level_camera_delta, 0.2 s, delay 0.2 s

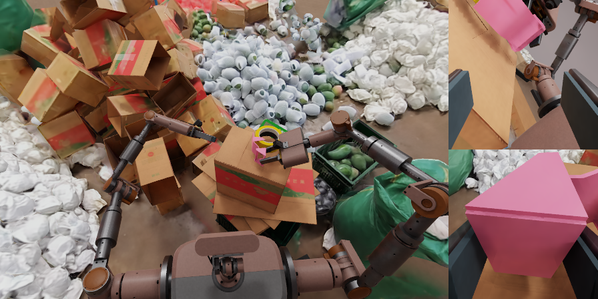R 142 824 531, -87 50 -1, 3 8 100, 39. L -60 840 630, 91 1 -41, -23 -82 -52, 49. Camera 1940, -1 83 57, 100 1 0

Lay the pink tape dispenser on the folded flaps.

R477509489500500500471 L500500500500500500501
